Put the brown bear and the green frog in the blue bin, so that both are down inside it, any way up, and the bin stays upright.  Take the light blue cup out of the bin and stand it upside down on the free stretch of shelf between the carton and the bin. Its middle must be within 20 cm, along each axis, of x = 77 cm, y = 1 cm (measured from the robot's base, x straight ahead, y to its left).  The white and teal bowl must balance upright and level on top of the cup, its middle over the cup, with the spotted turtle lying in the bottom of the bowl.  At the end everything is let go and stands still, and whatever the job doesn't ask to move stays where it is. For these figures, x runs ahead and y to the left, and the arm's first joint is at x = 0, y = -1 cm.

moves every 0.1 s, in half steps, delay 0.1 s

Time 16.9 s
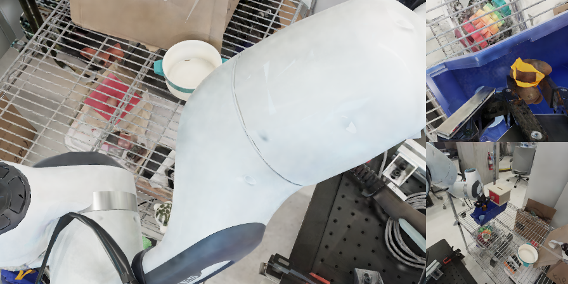C563 R431685294478597509433478570037e551567294

R506498499
R506498499
R506498499
R506498499
R503498499
R503498499
R503496499
R503496499
R503496499
R503496499
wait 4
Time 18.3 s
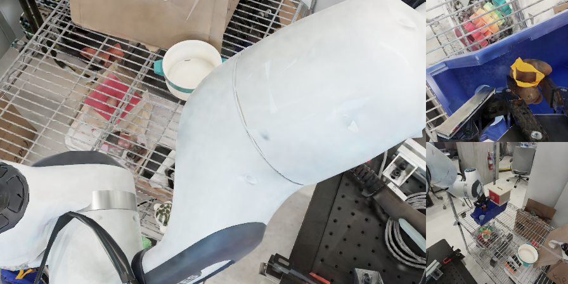C563 R431685295478597509433478571037e551567294

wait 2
R501516503500504500490
R500528504500506500490
R494554506500512500490
R487578509499516502490
R480592509501514503490
R470596509501510506490e465580477
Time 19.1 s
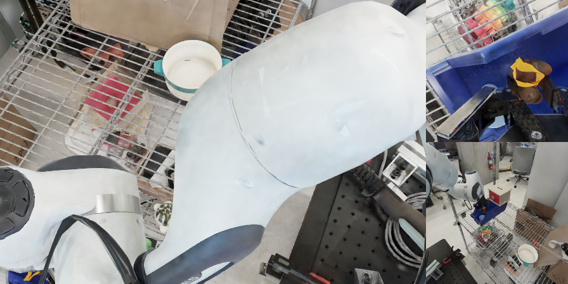C563 R434690295481598509434480573037e550569294

R460586507502506508490e465582473
R457576504502504508490
R456564498500502507490
R456554498500502507490
